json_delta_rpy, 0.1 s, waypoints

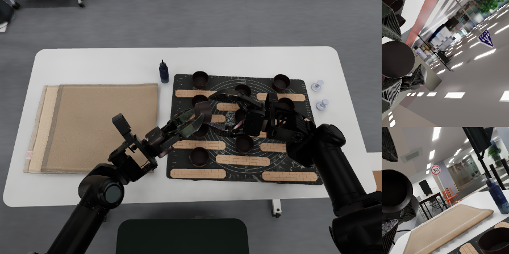R 477 -60 182, 24 97 -9, -48 4 -88, 84. L 466 -47 188, 55 -81 19, -63 -25 74, 57. Camera 152 -1 854, 38 -3 -93, -2 -100 2

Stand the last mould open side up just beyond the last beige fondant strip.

{"right": {"position": {"x": -2.0, "y": 4.2, "z": 0.7}, "rotation": {"roll": -0.1, "pitch": 0.1, "yaw": -0.2}, "grip": 0.56}, "left": {"position": {"x": 1.6, "y": -4.2, "z": 0.3}, "rotation": {"roll": 0.3, "pitch": -0.3, "yaw": 0.1}, "grip": 0.54}}
